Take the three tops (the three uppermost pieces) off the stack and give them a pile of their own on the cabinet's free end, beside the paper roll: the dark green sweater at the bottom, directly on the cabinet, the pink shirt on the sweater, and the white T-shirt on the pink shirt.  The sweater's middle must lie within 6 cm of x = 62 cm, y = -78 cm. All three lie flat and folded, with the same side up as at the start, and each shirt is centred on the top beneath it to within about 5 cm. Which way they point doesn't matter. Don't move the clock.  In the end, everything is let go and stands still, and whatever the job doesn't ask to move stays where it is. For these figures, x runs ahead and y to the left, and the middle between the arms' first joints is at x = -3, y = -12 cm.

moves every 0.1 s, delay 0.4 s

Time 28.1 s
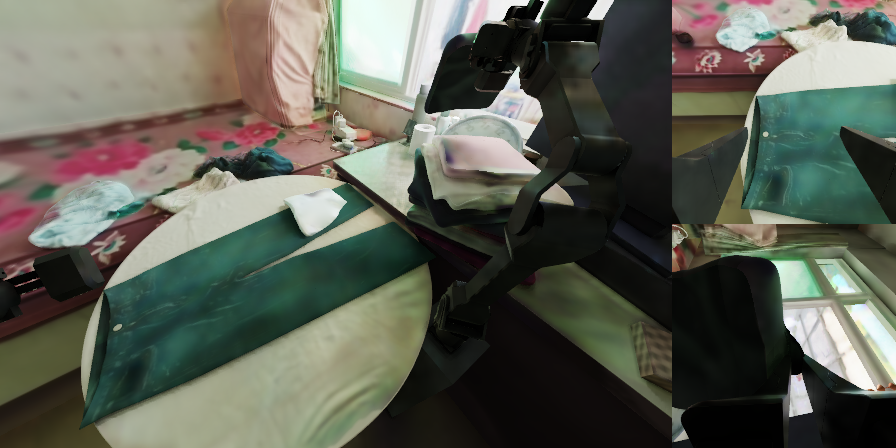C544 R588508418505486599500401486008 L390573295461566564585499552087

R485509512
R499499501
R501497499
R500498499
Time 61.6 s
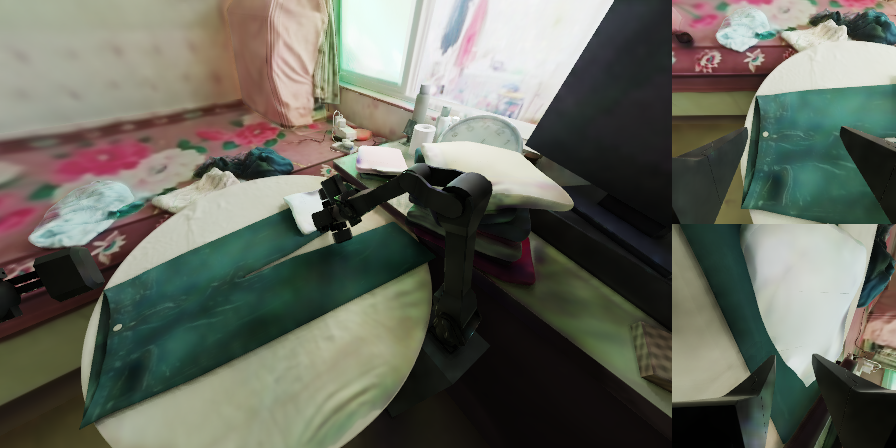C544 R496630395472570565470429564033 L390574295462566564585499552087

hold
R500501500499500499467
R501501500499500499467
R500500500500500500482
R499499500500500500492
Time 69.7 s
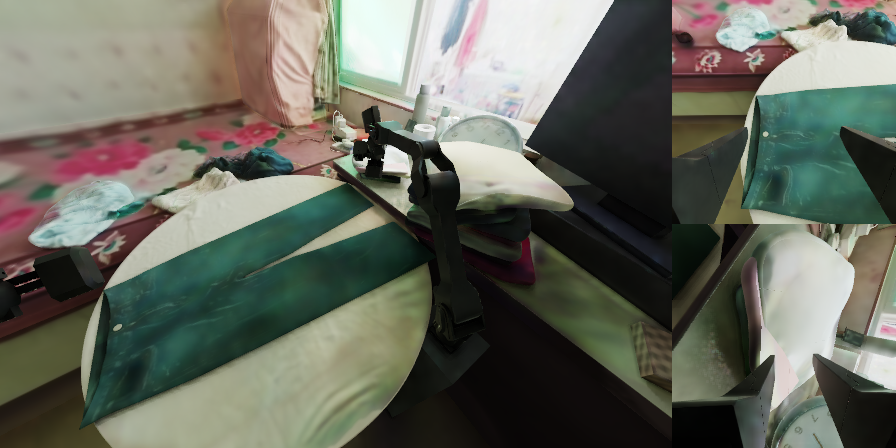C544 R546601449521567571516425565034 L390574295462566564585499552087

R485437449497495500500
R488445452498495501500
R496474476
R500497495
R500503500
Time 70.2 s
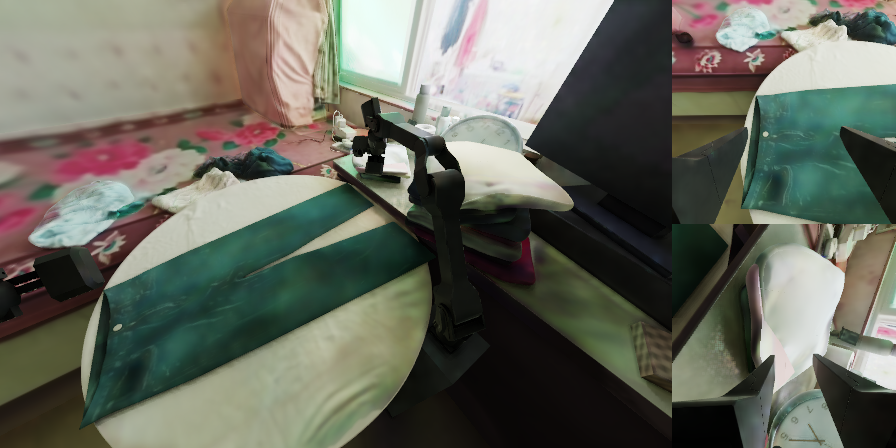C544 R543587438519568571514427567034 L390574295462566564585499552087

hold
hold
hold
hold
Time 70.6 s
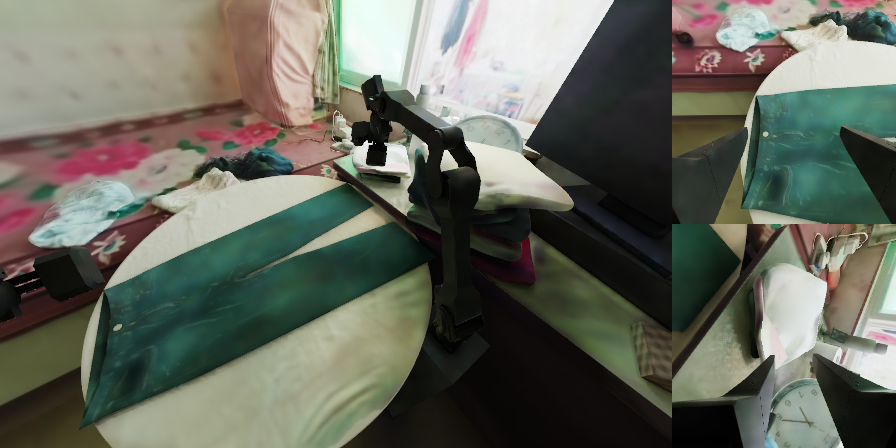C544 R541580432517569571513427568034 L390574295462566564585499552087

hold
hold
hold
hold
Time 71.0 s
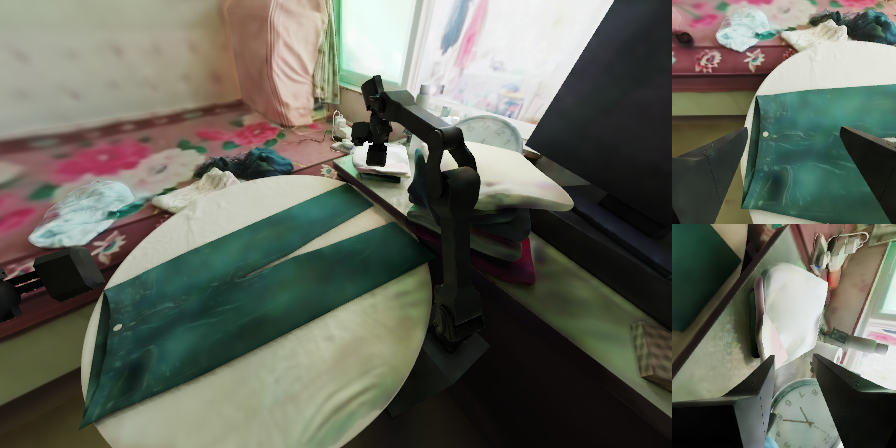C544 R541580432517569571513427568034 L390574295462566564585499552087

hold
hold
hold
hold
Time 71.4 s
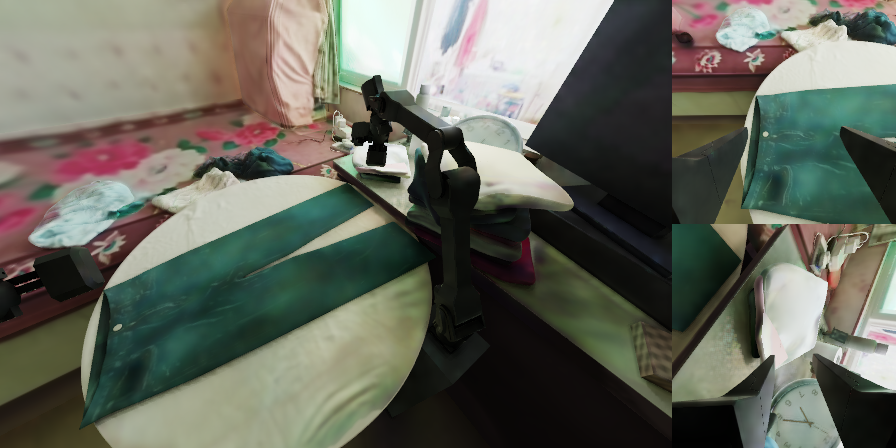C544 R541580432517569571513427568034 L390574295462566564585499552087

hold
hold
hold
hold
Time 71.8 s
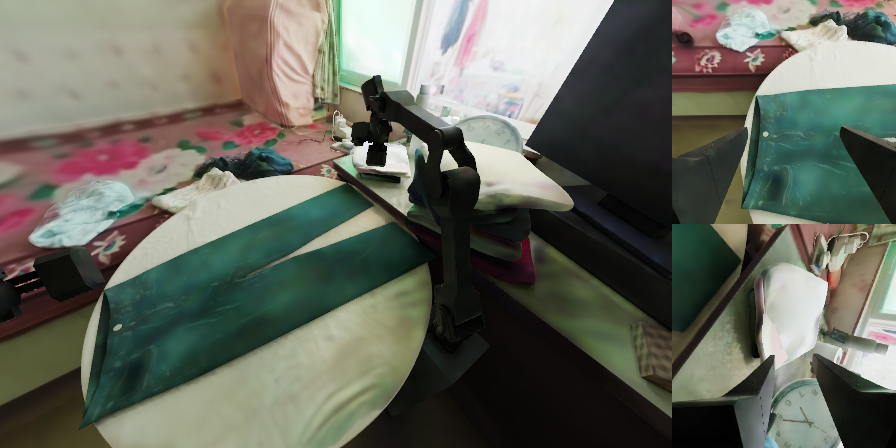C544 R541581432517569571513427568034 L390574295462566564585499552087

done
